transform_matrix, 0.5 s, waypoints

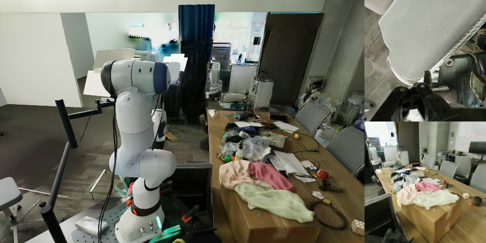R 210 256 376, -7 -2 -100, -7 -100 2, 57. Camera -234 -537 1097, 56 70 -44, 78 -62 0
matrix: 0.995 -0.070 -0.067 0.210 -0.071 -0.997 -0.017 0.256 -0.065 0.022 -0.998 0.376; gripper: 0.057

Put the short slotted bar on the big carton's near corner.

matrix: 0.991 0.081 -0.107 0.180 0.080 -0.997 -0.009 0.261 -0.107 0.001 -0.994 0.379
